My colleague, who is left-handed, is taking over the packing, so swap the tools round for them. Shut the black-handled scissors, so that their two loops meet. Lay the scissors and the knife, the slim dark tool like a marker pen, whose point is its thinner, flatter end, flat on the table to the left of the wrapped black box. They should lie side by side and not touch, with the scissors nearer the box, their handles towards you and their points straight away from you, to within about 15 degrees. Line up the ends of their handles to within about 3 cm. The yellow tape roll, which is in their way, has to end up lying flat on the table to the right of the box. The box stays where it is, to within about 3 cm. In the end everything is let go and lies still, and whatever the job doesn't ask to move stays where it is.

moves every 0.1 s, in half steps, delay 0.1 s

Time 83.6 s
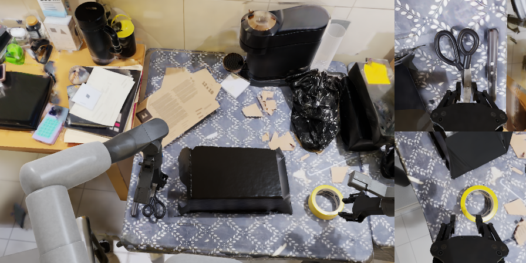C561 R615767333455586522543500590039e633696241 L470792357496598481403500523020e423687323

L502518498
L502516498
L502514498
L502516498
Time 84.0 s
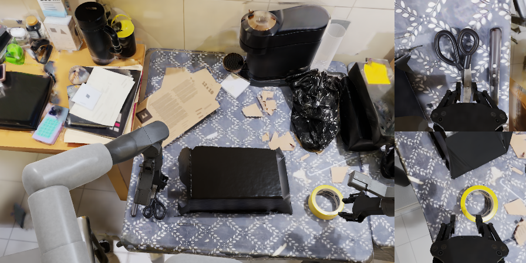C561 R615767333455586522543500590039e633696241 L470794357496598481403500522020e423689324

L502512500
L502506500
hold
hold
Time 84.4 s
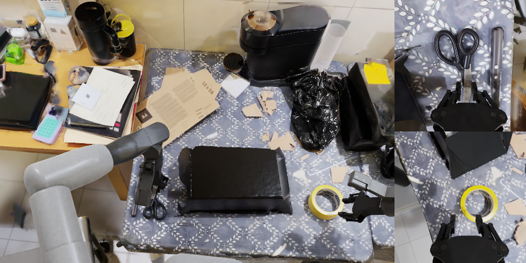C561 R615767333455586522543500590039e633696241 L470796357496598481403500522020e423691324

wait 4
L500504498500498500490
L500506498500494500490
L500508498
L496510498
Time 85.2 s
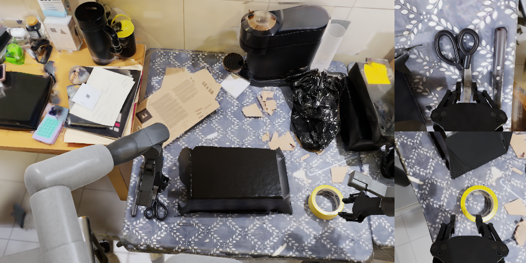C561 R615767333455586522543500590039e633696241 L471797357497598481402501520020e423691324

L496510500
L498508500
L500500500
hold
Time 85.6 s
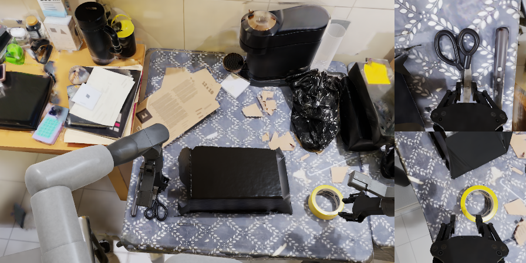C561 R615767333455586522543500590039e633696241 L471798357497598481402501520020e423692324

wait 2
L500498500500500500514
L500496500500500500509
L498496500500500500515
L498500500500500500508
L498500502500500500505
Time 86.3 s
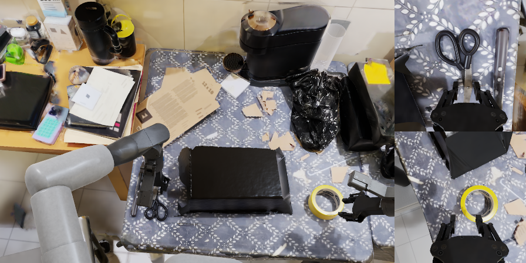C561 R615767333455586522543500590039e633696241 L471798357497598481402501520033e424691324

hold
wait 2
L498480500
L500460500
L500428504
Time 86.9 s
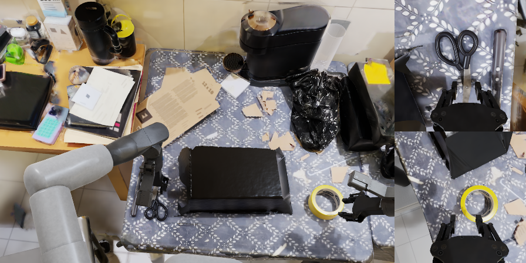C561 R615767333455586522543500590039e633696241 L470797357497598480402501520035e423691324

L496408504
L490404506
L484410502
L488446502
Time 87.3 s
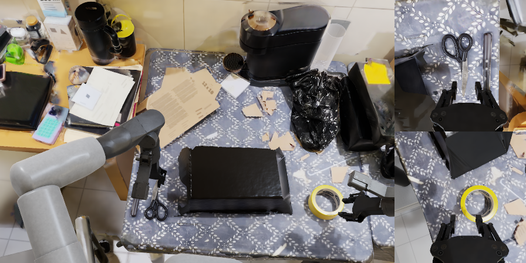C561 R615767333455586522543500590039e633696241 L469779356497598480402501520035e420680321

L496480504
hold
hold
hold
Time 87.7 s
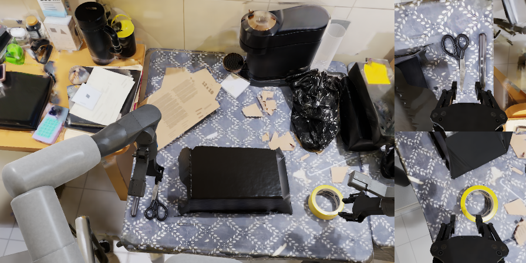C561 R615767333455586522543500590039e633696241 L468774357497598481402501520035e419677319

hold
hold
hold
hold
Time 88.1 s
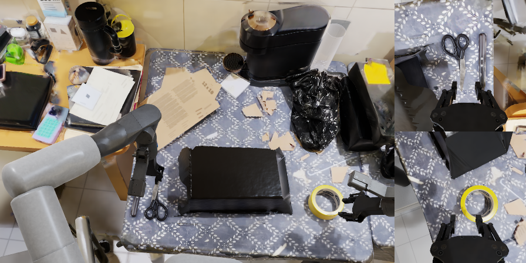C561 R615767333455586522543500590039e633696241 L468774357497598481402501520035e419677319

hold
hold
hold
hold
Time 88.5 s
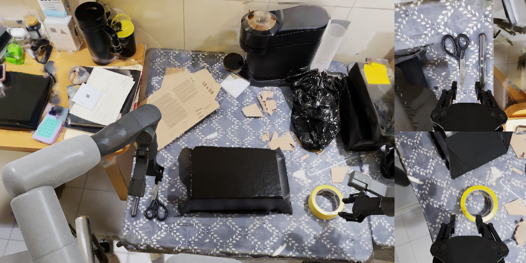C561 R615767333455586522543500590039e633696241 L468774357497598481402501520035e419677319

hold
hold
hold
hold
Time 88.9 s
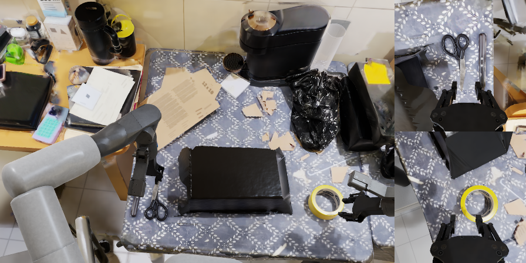C561 R615767333455586522543500590039e633696241 L468774357497598481402501520035e419677319

done
